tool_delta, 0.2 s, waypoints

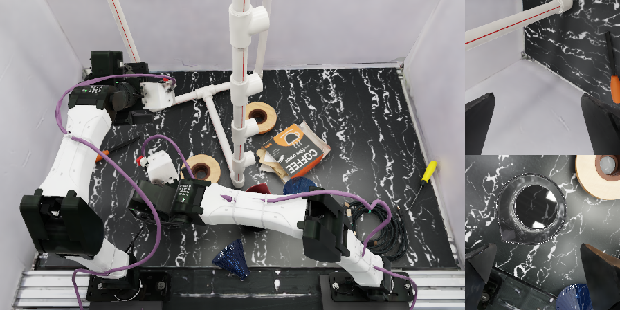R -167 833 343, -30 77 57, 88 -1 48, 90. L -288 711 601, 9 72 68, 6 68 -73, 91. Camera 976, -2 86 50, 100 2 0

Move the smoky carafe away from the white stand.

R501494501500498500500 L500500500
